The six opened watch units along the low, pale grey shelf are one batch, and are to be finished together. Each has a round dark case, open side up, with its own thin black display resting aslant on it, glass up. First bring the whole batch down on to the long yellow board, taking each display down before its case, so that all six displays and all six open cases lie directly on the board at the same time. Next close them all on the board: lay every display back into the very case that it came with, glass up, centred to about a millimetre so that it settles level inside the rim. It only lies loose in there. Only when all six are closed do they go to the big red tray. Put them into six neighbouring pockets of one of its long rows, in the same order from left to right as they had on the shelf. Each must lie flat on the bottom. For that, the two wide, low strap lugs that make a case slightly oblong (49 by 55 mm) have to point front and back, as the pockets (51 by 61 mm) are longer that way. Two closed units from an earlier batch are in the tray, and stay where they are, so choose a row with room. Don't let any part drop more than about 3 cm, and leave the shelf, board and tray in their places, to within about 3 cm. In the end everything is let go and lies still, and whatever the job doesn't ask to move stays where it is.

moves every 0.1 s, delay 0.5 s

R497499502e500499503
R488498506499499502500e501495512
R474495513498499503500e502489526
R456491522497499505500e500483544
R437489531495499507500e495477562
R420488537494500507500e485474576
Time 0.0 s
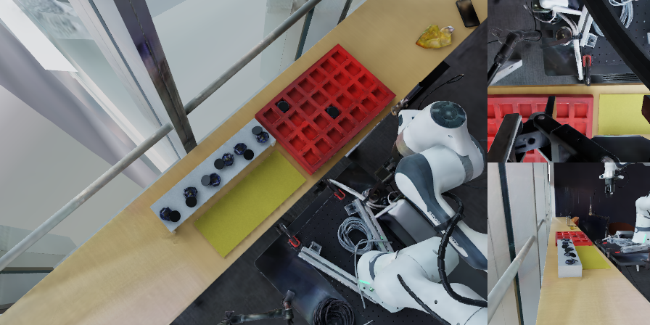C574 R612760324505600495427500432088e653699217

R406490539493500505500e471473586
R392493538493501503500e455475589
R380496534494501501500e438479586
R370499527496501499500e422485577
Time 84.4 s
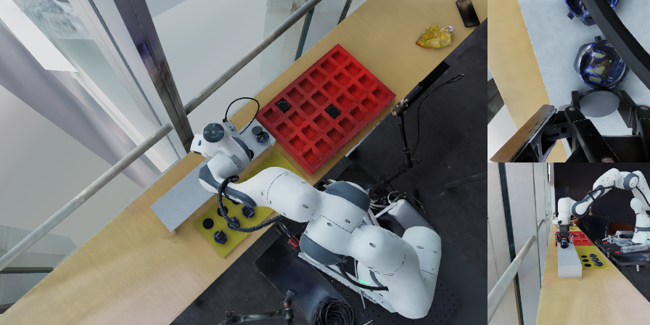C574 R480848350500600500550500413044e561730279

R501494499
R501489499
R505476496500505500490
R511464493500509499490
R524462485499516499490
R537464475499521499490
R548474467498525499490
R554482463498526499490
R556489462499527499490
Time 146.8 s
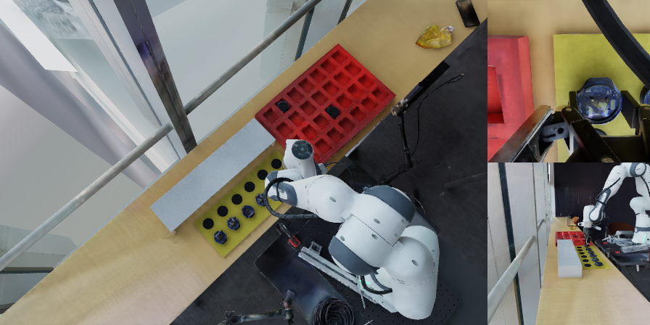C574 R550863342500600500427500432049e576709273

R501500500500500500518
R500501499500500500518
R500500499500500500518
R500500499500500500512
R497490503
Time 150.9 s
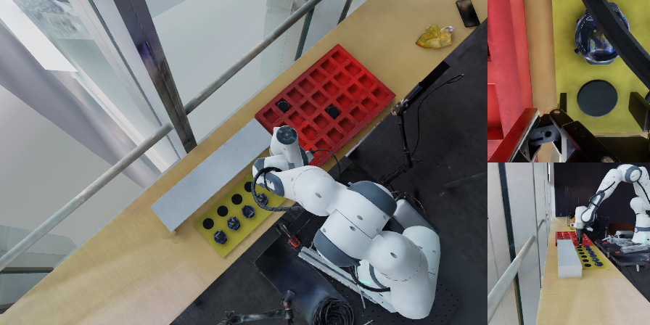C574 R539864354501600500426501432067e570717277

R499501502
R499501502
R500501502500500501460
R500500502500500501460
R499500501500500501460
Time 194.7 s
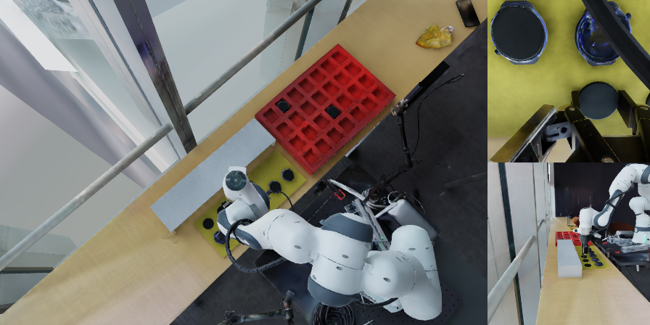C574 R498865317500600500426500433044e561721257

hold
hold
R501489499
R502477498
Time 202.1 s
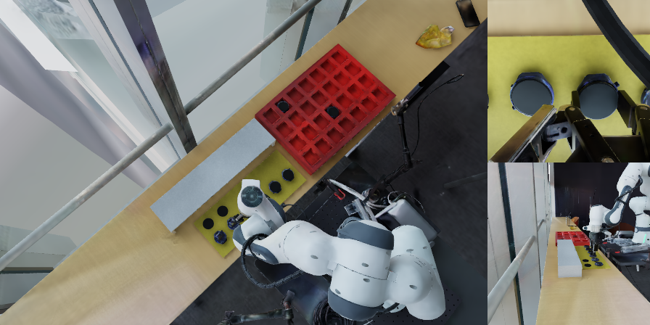C574 R510861304500600500427500432043e569711251

hold
hold
hold
hold
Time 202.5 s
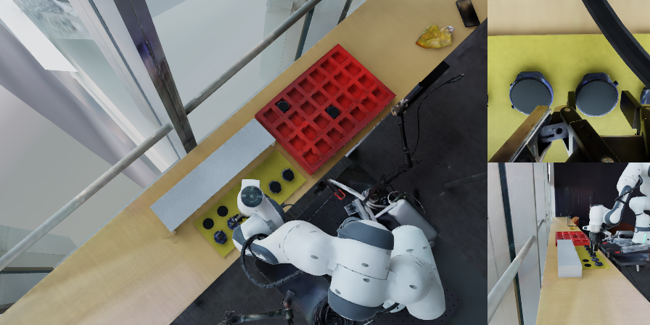C574 R510860304500600500427500432051e569711251

hold
hold
R501499501
R501498501
R500497500500500500482
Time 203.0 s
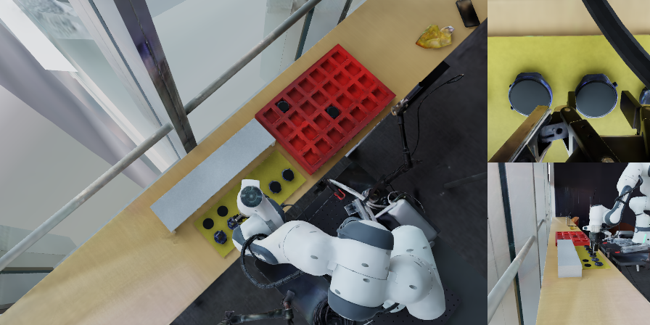C574 R510861304500600500427500432051e569711251

R500497499500501500482
R500498499500501500485
R500499499499501500494
R500501499
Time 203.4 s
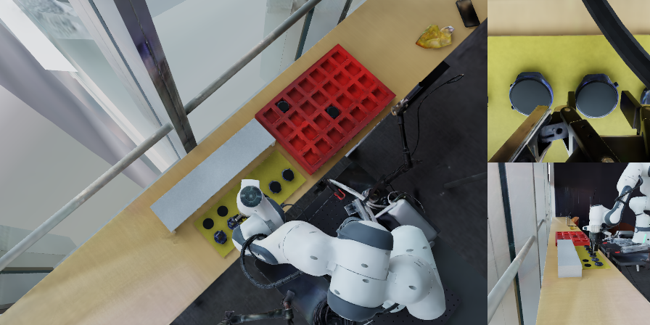C574 R510861304500600500427501432051e569711251

R500502499
R500503499
R500503500
R499503500
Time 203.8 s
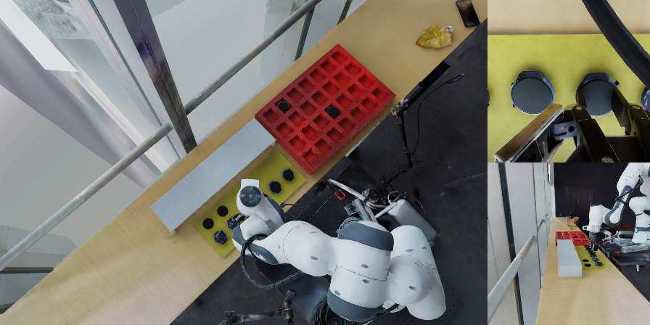C574 R510860304501600500427501432032e569711251

R499502499
R499502499
R499502499
R499502499
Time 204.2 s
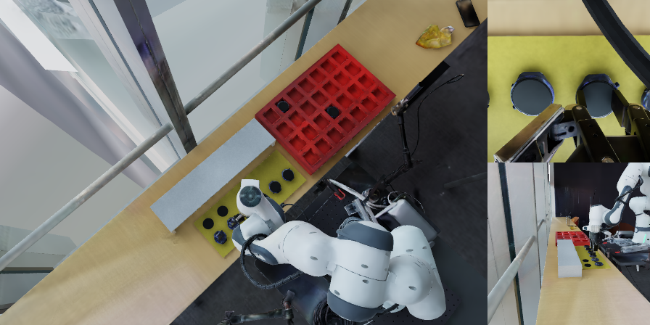C574 R510861304501600500427501432032e569711251

R499502499
R499502499
hold
hold
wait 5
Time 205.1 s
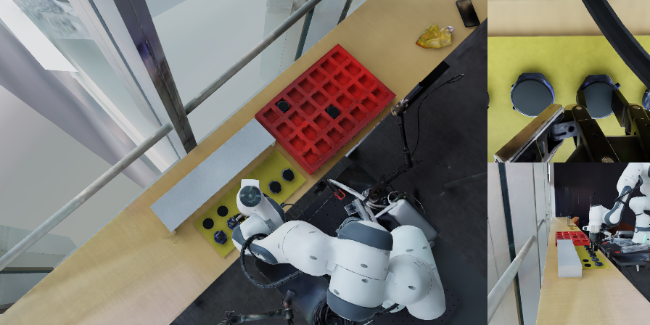C574 R510861304501600500427501432032e569711251

hold
R499498499
R499494499
R499491499
R499488499
R487487499500500501532
R476486499500500501532
R464487499500500501529
R457491501500500500520
R456496502501500499511
R468501503
R472504504
R476506504
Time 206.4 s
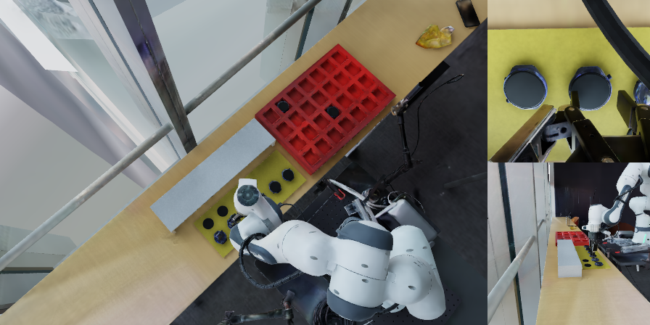C574 R505858304499600499426499432053e568712251

R476505504
R478504503
R485502503
R490504503
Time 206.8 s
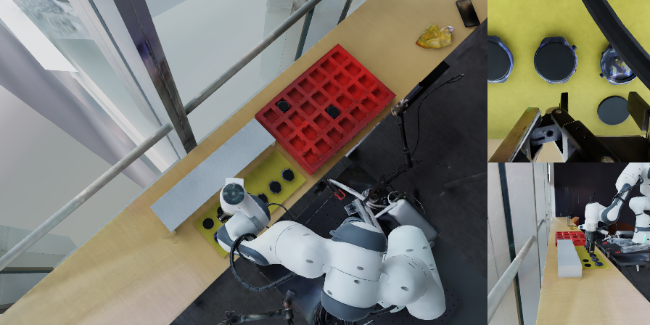C574 R494857304499600499426498433064e565715250

R493506502
R494507502
R494508501
R493508501
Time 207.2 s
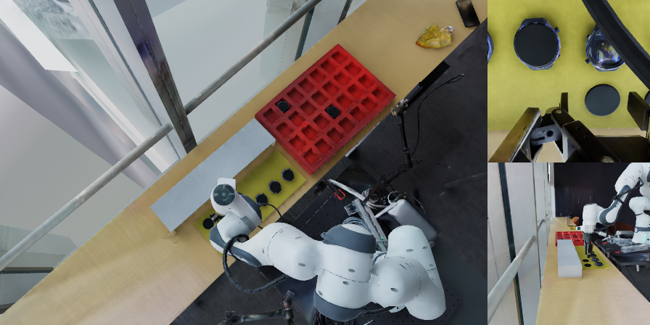C574 R487858304500600499426499433064e562719250

R493508500
R494506500
R495503500
R496500500
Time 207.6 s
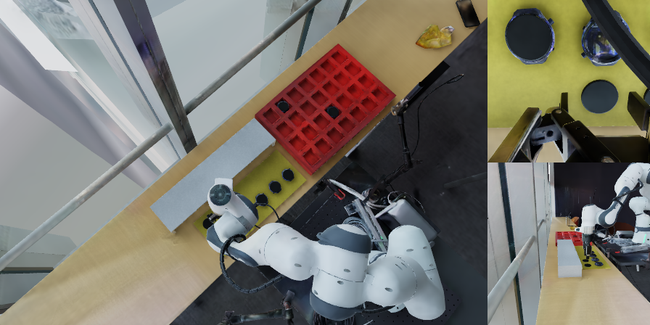C574 R486861305500600500426500432064e560722250

R497499499
R497498499
R498498499
R498498499
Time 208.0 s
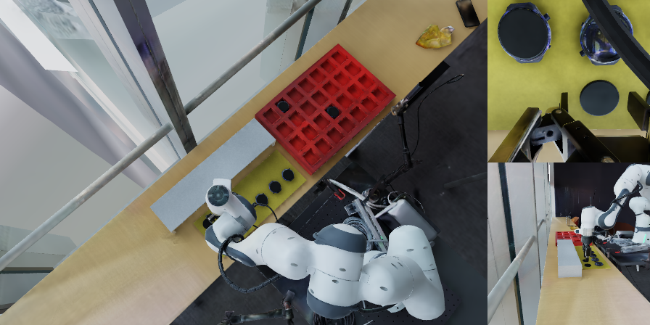C574 R485863305501600500426501432064e559724250

hold
hold
hold
hold
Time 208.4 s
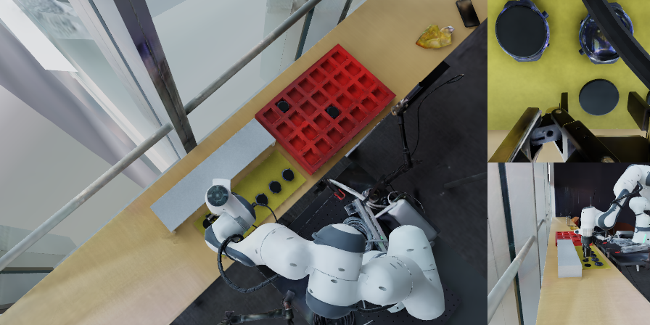C574 R484863305500600500426500432064e559724250

hold
R500501500
R500504500
R500505500
R499506501
R499505501
R499505502
R499505502
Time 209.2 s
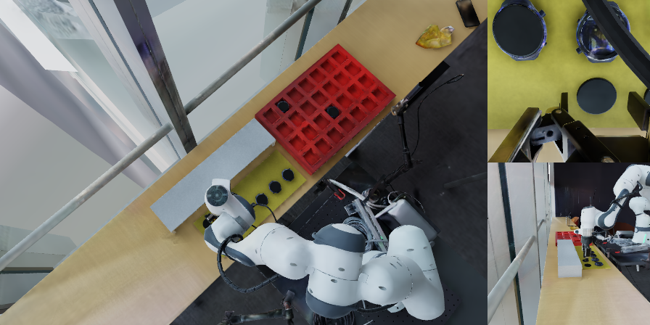C574 R484863305500600500426500432064e559724250

R499504502
R499504502
R498503502
R498503502
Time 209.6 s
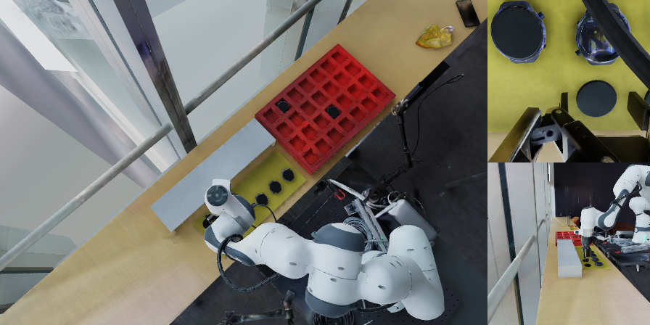C574 R484864304501600499426500433064e558725251

R498503502
R499502502501499501460
R499501501501499501460
R499500501500500501460
R499500500500500501460
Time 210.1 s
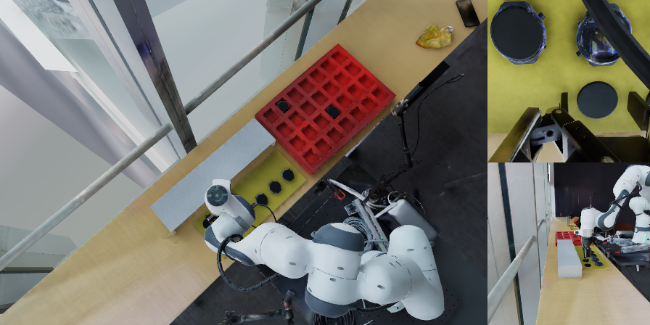C574 R484864304501600499426500433064e558725251

R500500500500500500460
R501500500500500500460
R501500500500500500460
hold
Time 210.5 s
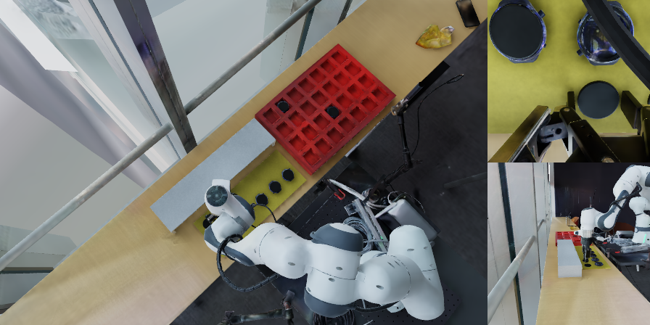C574 R484865305501600500426500432044e558725251

hold
hold
hold
R501488499
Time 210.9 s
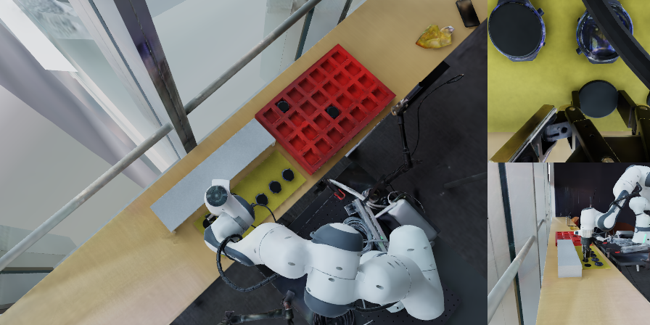C574 R484865305501600500426500432043e558725251

R502476498
R510471489
R518468480
R522474477
R527480475
R527486477
R527490480
R524491482
R519490487
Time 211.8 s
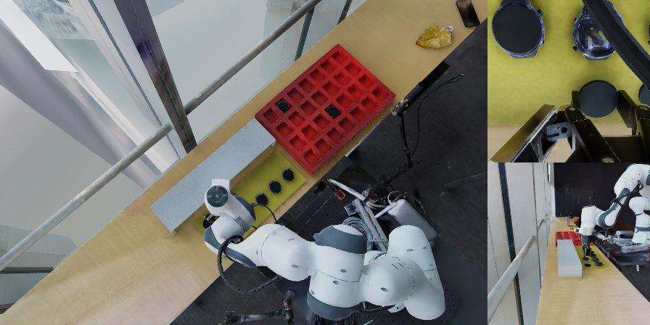C574 R484860303499600500427500432043e560722249

R516492489
R514493491
R513495492
R512496491
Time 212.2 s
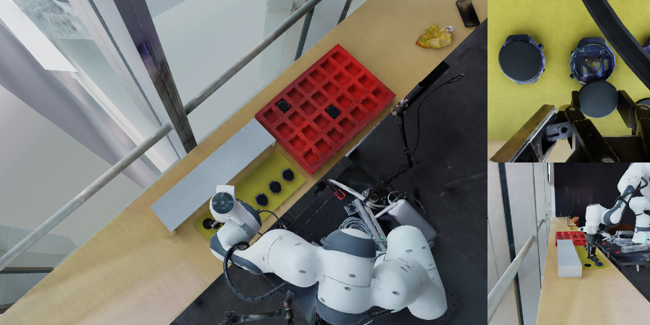C574 R489859297500600499427500432043e563718247

R512497490
R511497490
R508496491
R506494492
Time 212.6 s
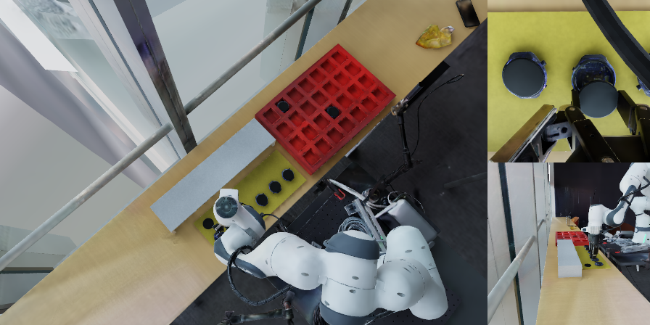C574 R492860295500600500427500432043e564717245

R504493493
R504492493
R504492493
R504492493
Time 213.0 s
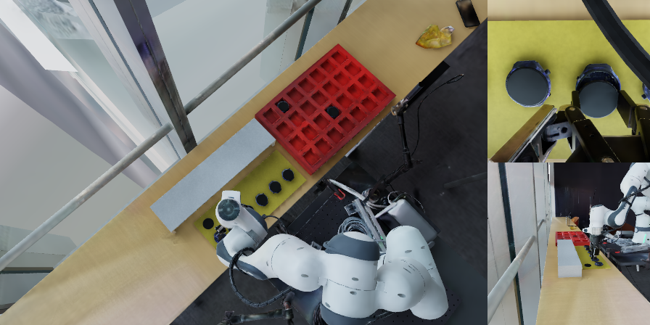C574 R494861294501600501427501432043e565717245

R504492494
R503494495
R502496498
R502499500
R501501502
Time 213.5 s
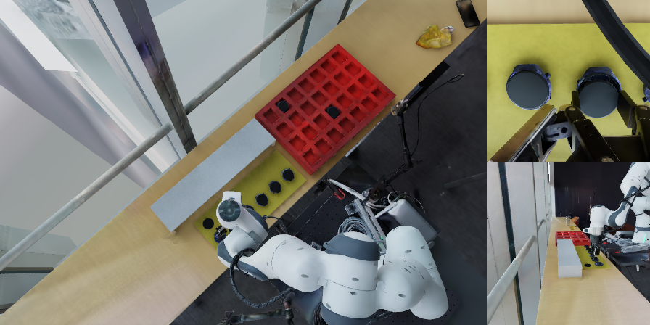C574 R494861293501600500427501432043e565716245

R500502502
R499502502
R499501502
R499501502
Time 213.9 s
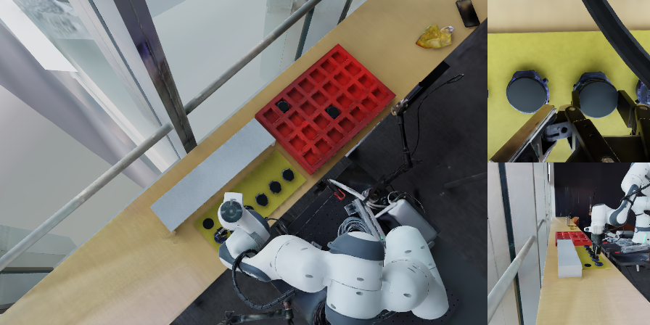C574 R495859291500600499426499433043e567714245

R499501502
R499501502
R499501502
R499501501
